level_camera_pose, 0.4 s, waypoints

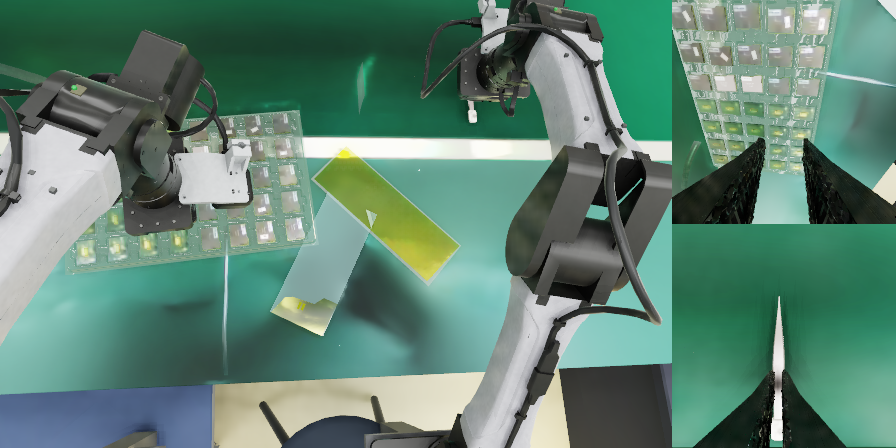R 300 702 419, -1 96 29, 100 0 3, 8. L -119 610 186, 4 100 7, 16 7 -98, 35. Camera 712, 12 96 26, 99 -12 0
R575676355499596529600500503008 L470652297504600507516507402035

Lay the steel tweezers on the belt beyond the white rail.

R575677354499596529600500502030 L470653296504600507517507402034
